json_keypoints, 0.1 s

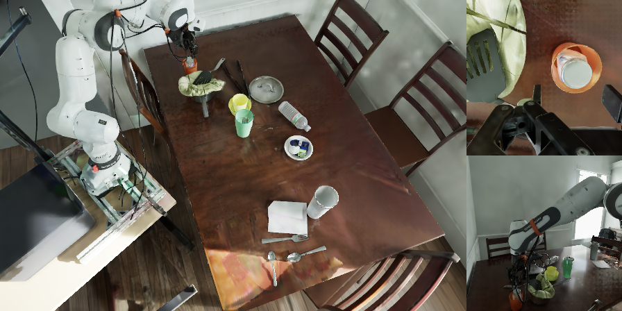R 642 195 168, -1 2 -100, 18 98 2, 68. Camera -47 -800 1296, 33 32 -89, 71 -71 1
{"arm": {"points": [643.5, 192.5, 288.2, 634.2, 152.3, 167.4, 649.6, 238.5, 169.2]}}

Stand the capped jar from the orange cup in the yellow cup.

{"arm": {"points": [649.2, 203.0, 276.4, 640.5, 159.6, 156.6, 656.9, 245.6, 156.2]}}
